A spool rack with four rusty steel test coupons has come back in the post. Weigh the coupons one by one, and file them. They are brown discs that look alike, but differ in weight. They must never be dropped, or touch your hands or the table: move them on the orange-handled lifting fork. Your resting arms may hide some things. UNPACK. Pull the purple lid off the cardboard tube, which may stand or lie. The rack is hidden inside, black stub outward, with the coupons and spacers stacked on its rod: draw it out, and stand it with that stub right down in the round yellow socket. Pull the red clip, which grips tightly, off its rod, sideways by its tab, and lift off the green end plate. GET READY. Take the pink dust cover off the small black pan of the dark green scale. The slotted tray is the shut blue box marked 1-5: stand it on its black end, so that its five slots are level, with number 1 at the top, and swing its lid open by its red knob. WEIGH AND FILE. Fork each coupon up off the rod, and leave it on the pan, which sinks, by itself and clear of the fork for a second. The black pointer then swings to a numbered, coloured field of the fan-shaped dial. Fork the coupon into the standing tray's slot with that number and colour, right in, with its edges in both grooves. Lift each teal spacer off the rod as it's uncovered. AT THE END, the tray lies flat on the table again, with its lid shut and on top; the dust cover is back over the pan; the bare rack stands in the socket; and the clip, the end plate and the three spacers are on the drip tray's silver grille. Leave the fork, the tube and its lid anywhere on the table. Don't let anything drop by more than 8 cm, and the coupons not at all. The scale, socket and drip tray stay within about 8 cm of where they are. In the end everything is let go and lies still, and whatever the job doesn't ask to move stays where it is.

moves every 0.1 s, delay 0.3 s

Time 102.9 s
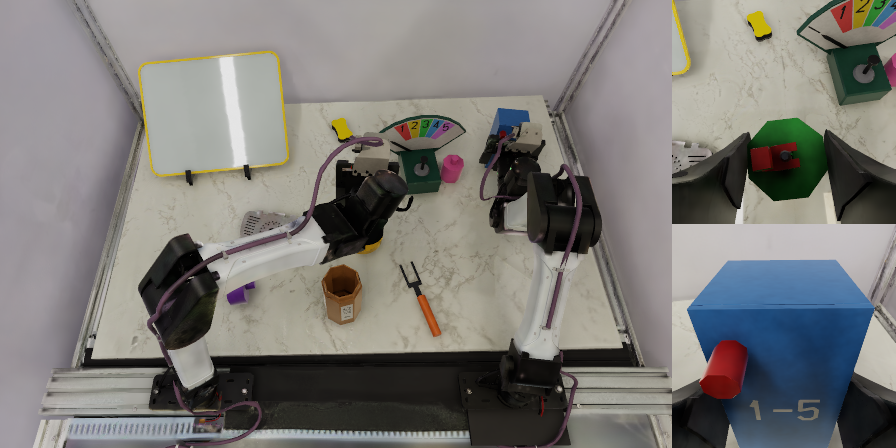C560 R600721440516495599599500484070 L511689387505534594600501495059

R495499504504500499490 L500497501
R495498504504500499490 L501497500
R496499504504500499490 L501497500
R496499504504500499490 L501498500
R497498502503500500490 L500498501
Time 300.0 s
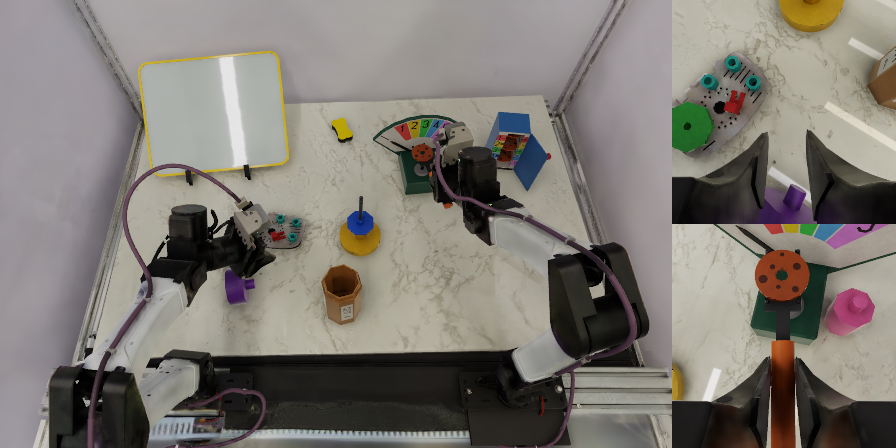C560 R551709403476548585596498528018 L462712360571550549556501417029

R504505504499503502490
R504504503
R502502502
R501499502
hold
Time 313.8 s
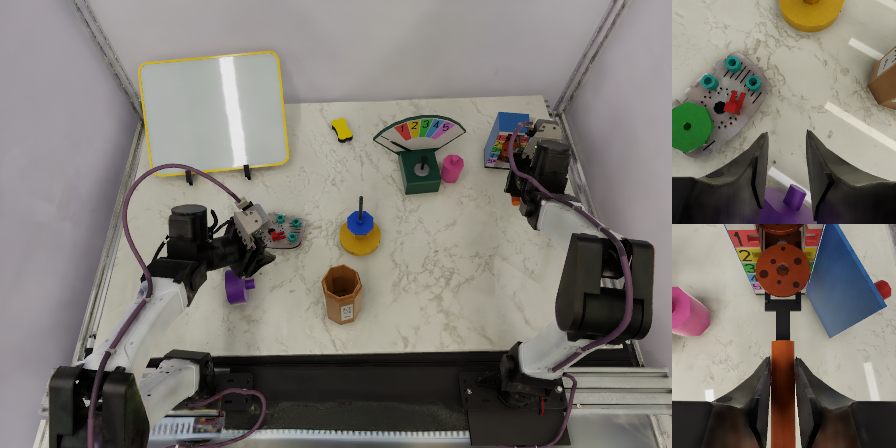C560 R597714407512553584599501486018 L462712360571550549556501417029

R500500505
R500501504
R500501503
hold
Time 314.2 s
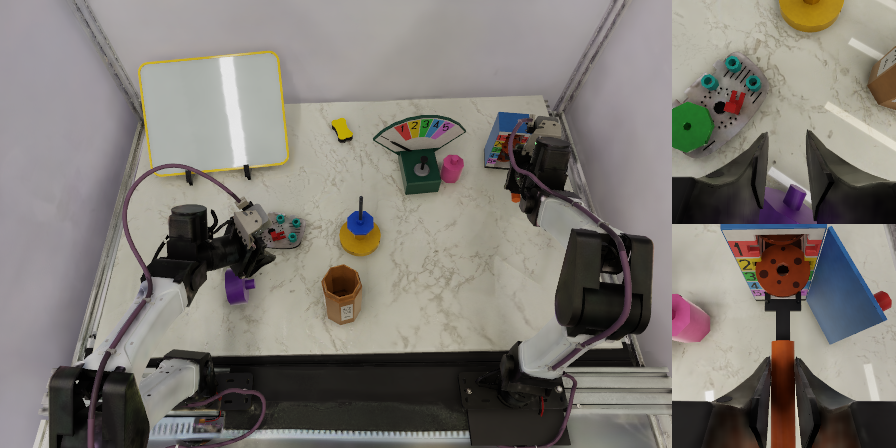C560 R597714409512553584599501486018 L462712360571550549556501417029

hold
hold
hold
hold
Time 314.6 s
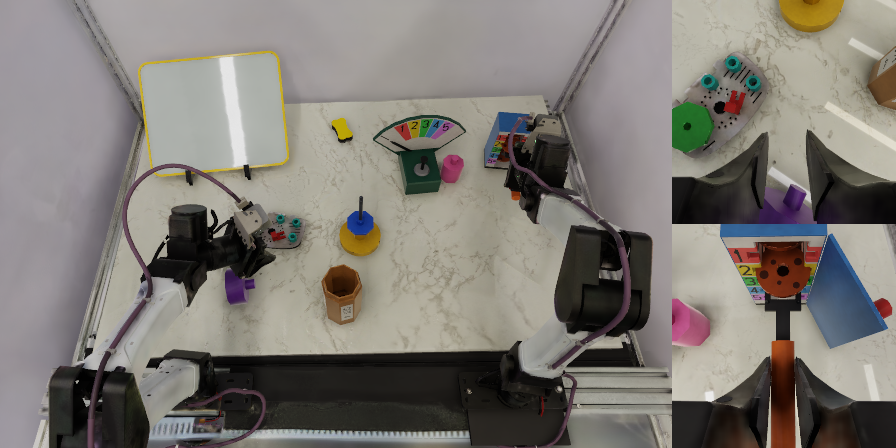C560 R597714410512553584599501486018 L462712360571550549556501417029

hold
R500501500
hold
R500501501
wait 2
R500502500
hold
R500502500
R500501501
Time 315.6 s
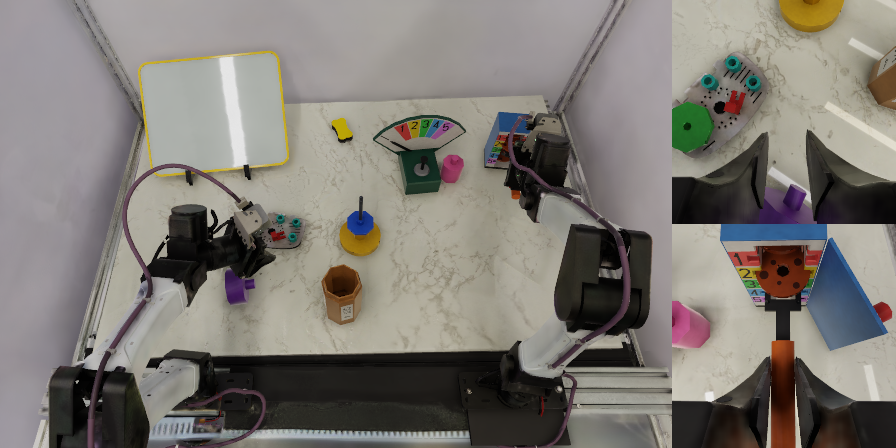C560 R597714411512553584599501486018 L462712360571550549556501417029

hold
R501499506
R501500510501500500490
R502501512
R502501512
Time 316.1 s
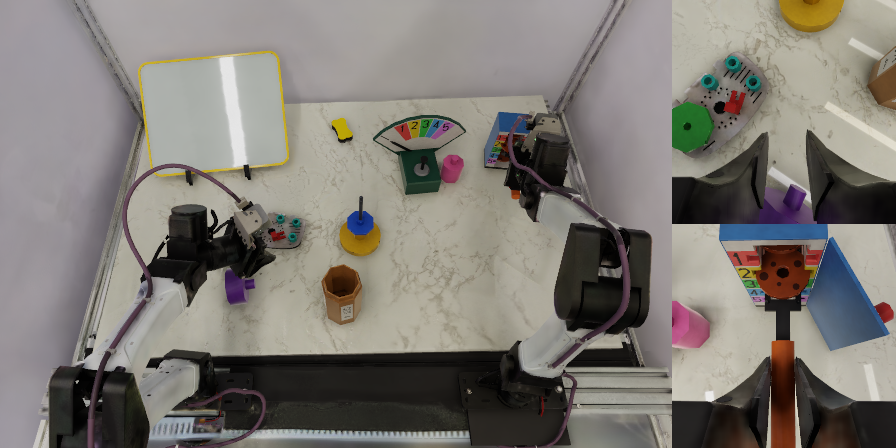C560 R597714411512553584599501486018 L462712360571550549556501417029

R502499511
R501499508
R501499507
R501500507
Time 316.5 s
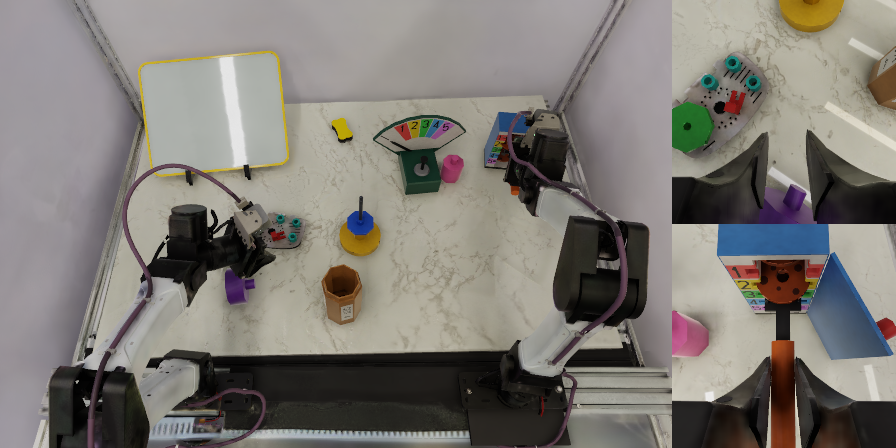C560 R598714415512553584599501486018 L462712360571550549556501417029

R501500509
R501500507
R501501503
hold
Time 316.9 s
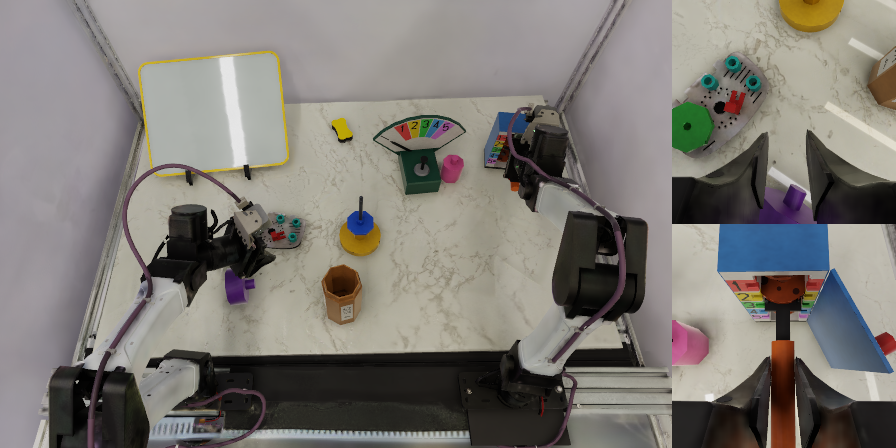C560 R598714417512552584599501486018 L462712360571550549556501417029

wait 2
R500504500
R500507500499500500490
R500507499
R500506499
R500503499
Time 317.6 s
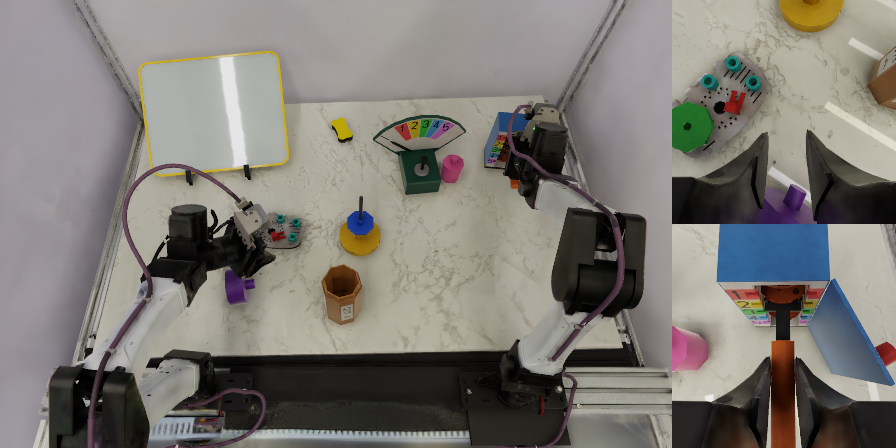C560 R598714418512553584599501486018 L462712360571550549556501417029

R500502499
R500502498
R500502498
R500502497
R500503497
R499504496
R499504495
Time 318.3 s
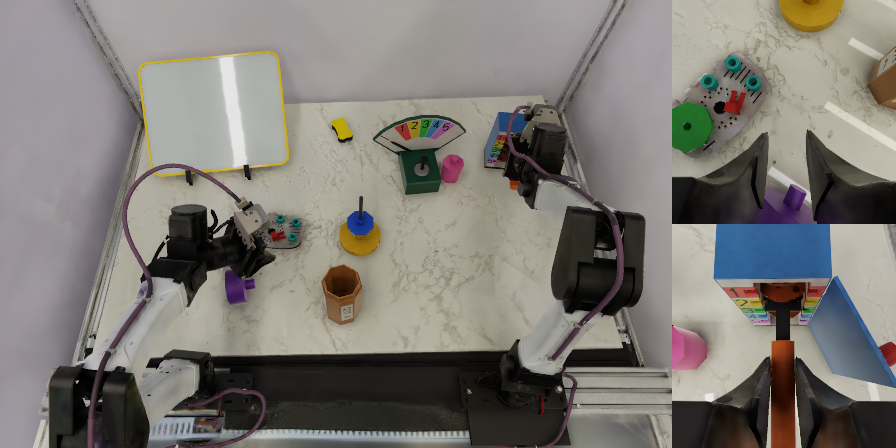C560 R598715418511553584599501486018 L462712360571550549556501417029

R499505494
R499505494
R499504494
R499503494
R499503494
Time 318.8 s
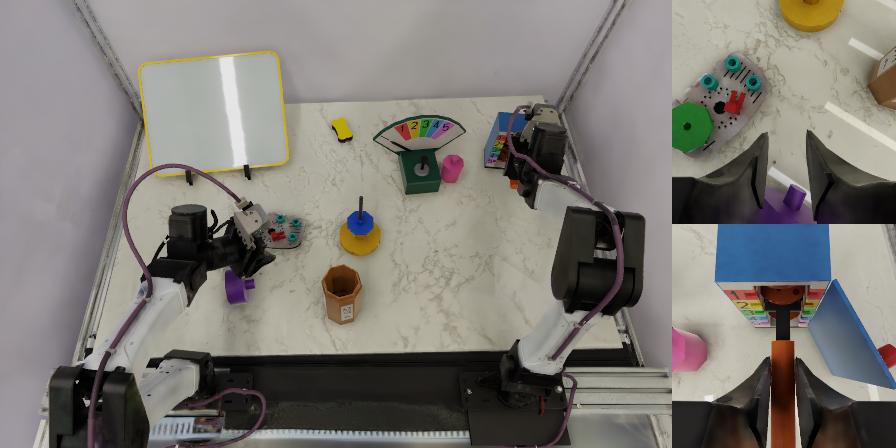C560 R599715419512552584599501486018 L462712360571550549556501417029

R499502494
R499499493
R499495493
R497495482
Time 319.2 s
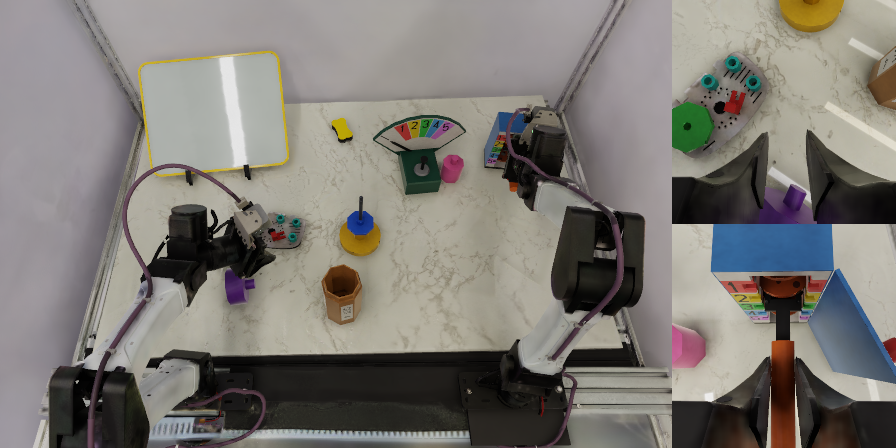C560 R598717417511554584599501486018 L462712360571550549556501417029

R496495472500500500490
R495494464
R494494462
R493491465502499500490
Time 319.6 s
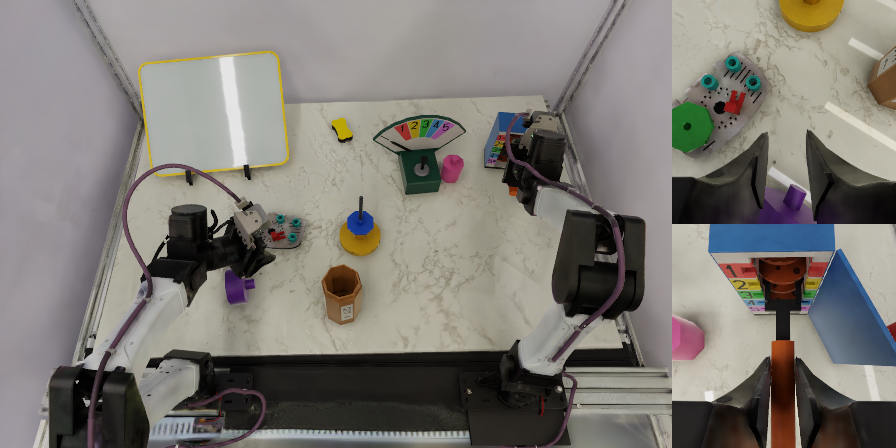C560 R598717413511554584599501486018 L462712360571550549556501417029

R492490468504499500490
R483498471505495500490
R474505474505493500490
R471510479504491500490
